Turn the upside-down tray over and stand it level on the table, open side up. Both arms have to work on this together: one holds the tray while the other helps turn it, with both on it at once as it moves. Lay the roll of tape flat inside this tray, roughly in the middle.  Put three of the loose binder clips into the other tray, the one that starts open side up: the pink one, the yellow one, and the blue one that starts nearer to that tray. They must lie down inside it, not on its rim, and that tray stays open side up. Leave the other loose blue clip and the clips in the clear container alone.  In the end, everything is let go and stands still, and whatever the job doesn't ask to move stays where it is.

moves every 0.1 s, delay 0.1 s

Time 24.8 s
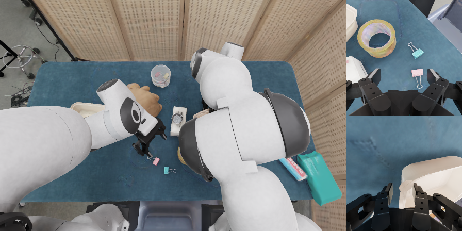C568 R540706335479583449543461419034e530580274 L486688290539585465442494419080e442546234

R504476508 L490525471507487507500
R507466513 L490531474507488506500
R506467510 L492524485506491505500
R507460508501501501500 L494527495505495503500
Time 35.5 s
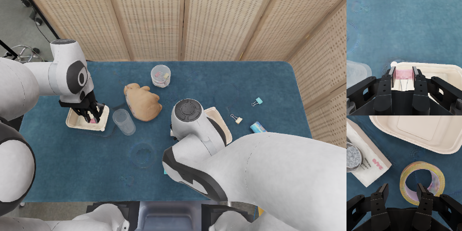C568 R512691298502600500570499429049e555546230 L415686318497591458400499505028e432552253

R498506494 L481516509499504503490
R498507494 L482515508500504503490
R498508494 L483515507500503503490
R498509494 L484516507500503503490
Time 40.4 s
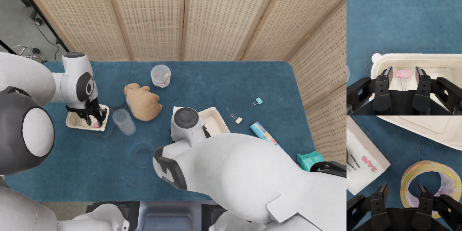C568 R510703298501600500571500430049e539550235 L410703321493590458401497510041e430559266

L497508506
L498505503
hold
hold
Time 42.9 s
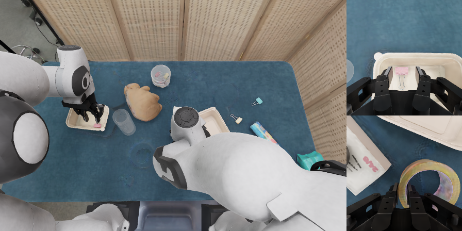C568 R510703298500600500571500430014e539550236 L409695322493591458401497510041e430557261

R500489499 L506456488503490503500
R504475500500502500490 L510446484505484504500
R507462500499504501490 L513438481506479506500
R509456501499506502490 L516438480507477506500
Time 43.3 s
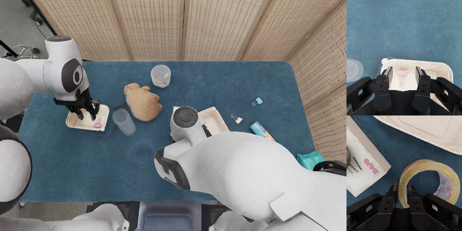C568 R511702299503600501572498431014e541550235 L410681320493592461400493501041e431551249

R509455502499507504490 L518442480507478505500
R510458503499507504490 L520448481507479504500
R514463504500508504490 L528459480507478503540
R518466507500508503490 L536467478507477503540
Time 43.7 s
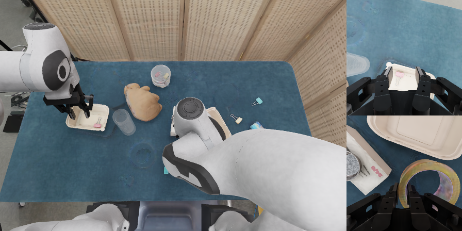C568 R514692301502600500569499428014e552547231 L412663315494594466403487481041e432546232

R517471507500508502490 L538477480506480502539
R518473508500508501490 L545486478506481501526
R518475511500508501490 L549493476506481500514
R519475513500509501490 L553497475506480500500
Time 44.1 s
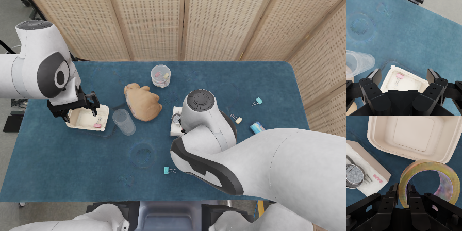C568 R519686303501600499565499424014e560546228 L420656309493596471408483464080e434545218

R515479511501507501490 L542499481505485499500
R516482513501507500490 L543499483506485499500
R517484514501507500490 L545499483507483499500
R519485517500508500490 L550499481508481500500
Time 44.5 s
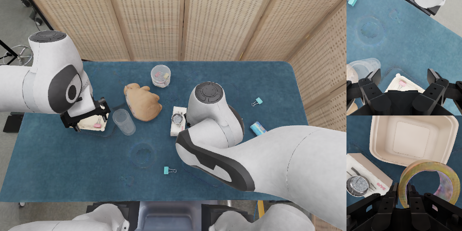C568 R523683307500600500560500420014e563546227 L431655302493596474415481451081e436545208

R516486514500507500490 L542498485507485499500
R517488517500507500490 L543500483507485499500
R518490519500507500490 L545502482507483499500
R520491521500508500490 L549505480508481500500
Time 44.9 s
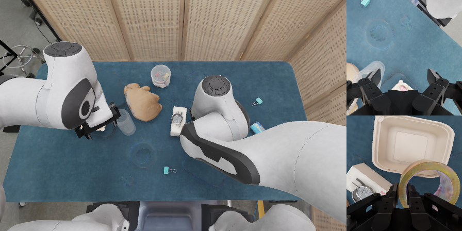C568 R527681311500600500556500417014e564546227 L440655297493597478423481439081e437547200

R522494524500508500490 L551512479508481500500
R522498525499508499490 L551518479508481500500
R522501526499507499490 L549522479508481500500
R521505525499506498490 L547526480508480500500
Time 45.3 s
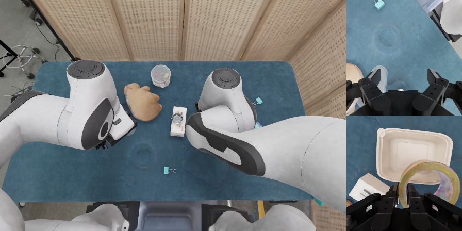C568 R532679316498600501550502413014e564546228 L452659291491598484435482426081e438549193

R520506525499506498490 L546528481508480500500
R519507524499505498490 L545528481508480500500
R514505520499504498490 L536520486505485498500
R513506517500503498490 L536520486505485498500
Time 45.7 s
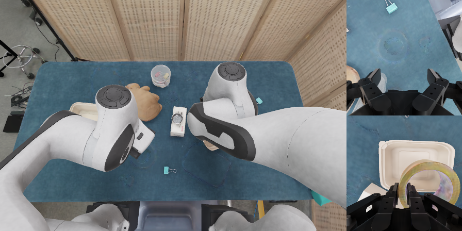C568 R536681321499600500545501411014e560547231 L462668286488599489449485415081e440550190

R511508515 L539521486505484498500e507499503
R511509515500502499490 L544526484506482499500e510498508
R510507514 L538521487504486498500
R510507513 L539524486503486498500
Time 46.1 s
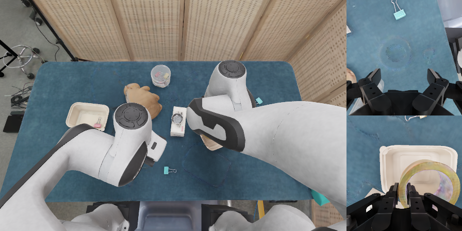C568 R538683324499600499543499410014e556547234 L469674282486599495461490408081e442551189

R508507512501502499490 L542526485503484498500
R507507511 L548531482503482498500
R507505510 L543526484501485497500
R506505510 L545529482501485497500
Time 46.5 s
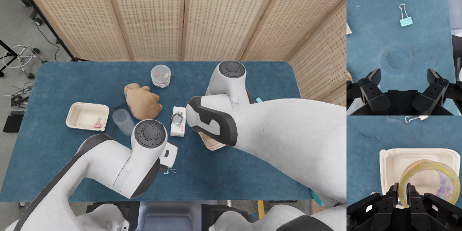C568 R539686325500600499542499409014e552548236 L476680278483599500473495404081e445550191

R505505509 L545530482501484497500
R504506509 L548533481502482498500
R504504508 L546539482501484498500
R503503508 L542540485499486497500
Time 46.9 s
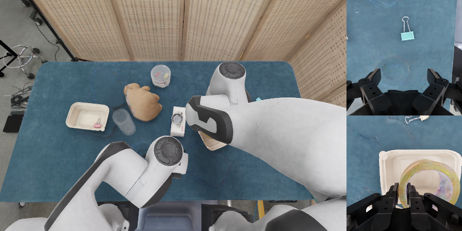C568 R539687325500600499542499409014e551549238 L483689274480598504486501401081e449549198

R503501508 L538536489498489496500
R503500508 L533533492495491495500
R503499508 L529528495495493494500
R503499508 L527524496494494493500
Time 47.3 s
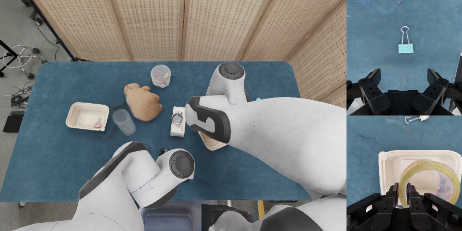C568 R540688325500600499542499409014e550549238 L487699271476597506492505400081e454547213

R502500507 L527519496494494492500
R502501505 L527515495494494491500
R501501502 L527511495494494491500
L524510496495495493500
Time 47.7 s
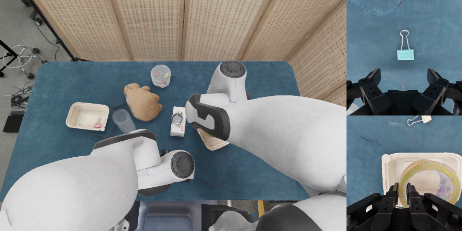C568 R540688327500600500541500409014e549549239 L488705271477597505493504400081e451547232

L521510498496495494500
L520510498497496496500
L519510498497496496500
L518507498497496497500
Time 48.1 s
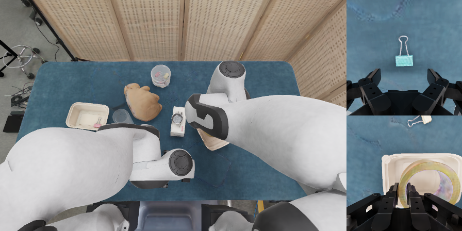C568 R540688327501600500541499409014e549549239 L489707271480598503494502400081e447549242

L516505499497496497500
L515503500498496497500
L513502501498496498500
L513502502498496498500e495506518
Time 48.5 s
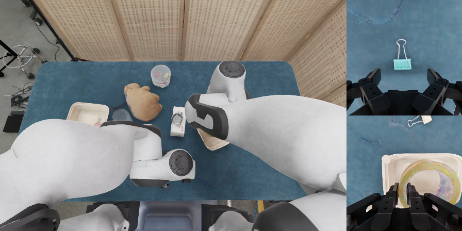C568 R540688327501600500541499409014e549549239 L490708270481598502494501400081e446550245

L513502501498496498500
L512502501498496498500
L508503500498497499500
L504502499
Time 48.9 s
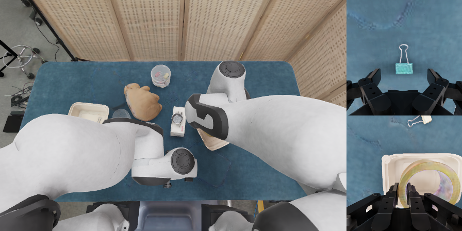C568 R540688327501600500541499409014e549549239 L493708271482598502497501400081e446550247

L501501499
hold
hold
L498499501
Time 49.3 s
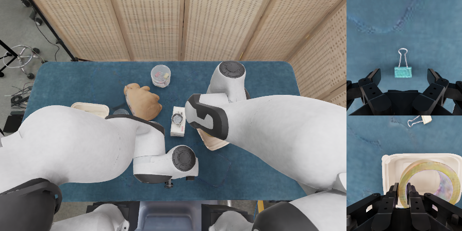C568 R540688327501600500541499409014e549549239 L494709270483599499498499400081e445552251

L498499501
L498499501
L498499502
L498499502
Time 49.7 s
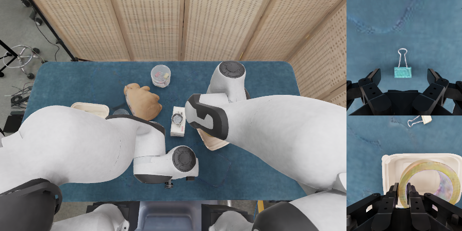C568 R540688327501600500541500409014e549549239 L494709270483598499498499400081e445552251

L498499502
L498499502
L498499502
L498498502
L499498501
L499499501
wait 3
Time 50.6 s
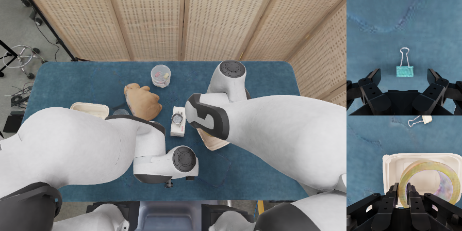C568 R540687327500600500541500409014e549549239 L494709271482598501498500400081e445551250

L499500498
hold
hold
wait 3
R499503500 L501500500500500499460
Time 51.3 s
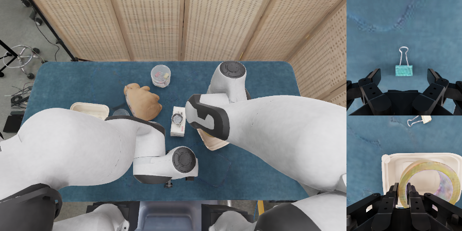C568 R540688327500600500541500409014e549549239 L493709271482598501497500400081e445551250

R499505499 L501500500500500499460
R499508500 L501500500500500499460
R498511501 L501500499500500499460
R498514503 L501500499500500499460
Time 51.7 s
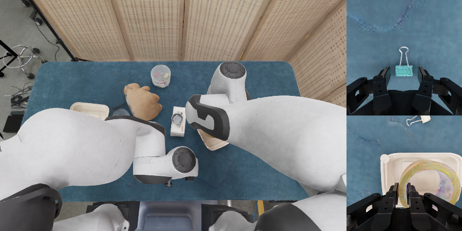C568 R540688327500600499541499409014e549549239 L493709271482598501497500400048e445551250

R498518505 L500500500500500500462
R500523506 L499498499500500500472e498499498
R503528506500498498490 L500499499499499500472
R506531507500498497490 L500499500499499500472
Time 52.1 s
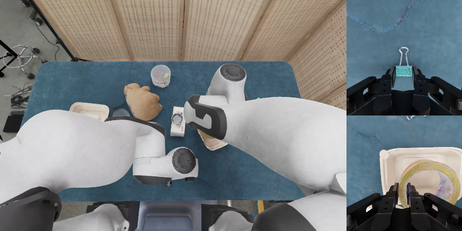C568 R538690326497600500540501408014e548550239 L494708270482598501497501400028e445551249

R508532507500498496490
R508530507500498496490 L499497500
R507528507500498496490 L499494499
R506525507499498497490 L498486499
